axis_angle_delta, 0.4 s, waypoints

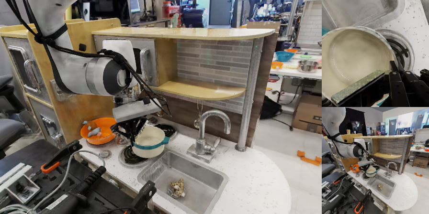R 525 117 80, -2 -2 -100, -91 41 1, 3. Camera 182 -316 502, 67 57 -47, 62 -78 -6

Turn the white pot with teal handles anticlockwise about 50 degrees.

position: -2.3 -0.4 0.4; rotation: 0.04 -0.05 1.00 19.6; gripper: 0.0
